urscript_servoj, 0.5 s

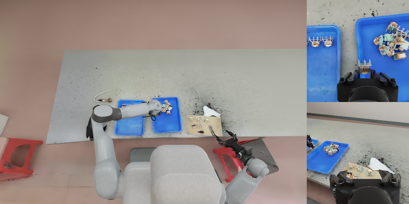R joints 84 -75 -85 115 4 -29 -79, 294 -455 236, 76 30 -57, 36 -93 -1, 89. L joints -18 -72 82 -81 -151 19 -61, 487 14 78, 18 1 -98, -3 -100 -1, 27. Camera 58 30 1336, 40 -1 -92, -1 -100 0
servoj([1.4642, -1.3009, -1.4873, 2.0147, 0.0706, -0.5104, -1.3818]) # right
rq_move(0) # right
servoj([-0.3069, -1.2585, 1.4251, -1.4173, -2.6273, 0.3248, -1.0629]) # left
rq_move(179) # left

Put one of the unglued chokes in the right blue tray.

servoj([-0.1518, -1.3635, 1.3483, -1.2695, -2.5227, 0.3264, -1.0670]) # left
rq_move(255) # left
